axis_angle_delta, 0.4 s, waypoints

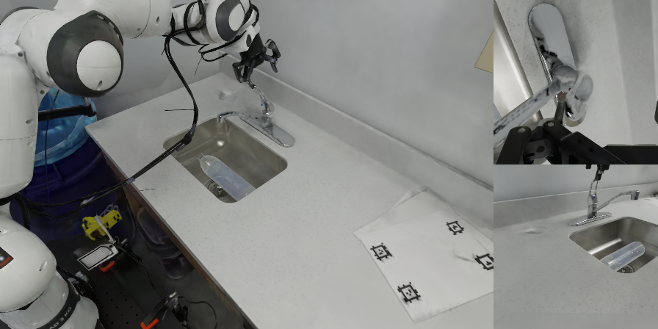R 785 126 186, 37 -12 -92, 88 -28 39, 88. Camera 103 -477 676, 51 51 -69, 71 -71 0

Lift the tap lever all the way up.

position: 2.3 -0.7 0.2; rotation: 0.38 0.42 0.82 1.2
